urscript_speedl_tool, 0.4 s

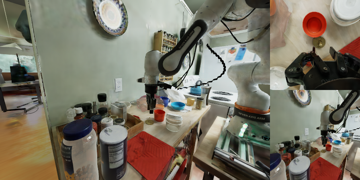R 100 246 561, 1 100 0, 10 0 -99, 50. Camera 333, 0 21 98, 100 -2 0

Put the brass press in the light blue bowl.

speedl(in_tool([0.003, -0.002, 0.096, 0.00, 0.00, 0.00]), a=5)
rq_move(111)
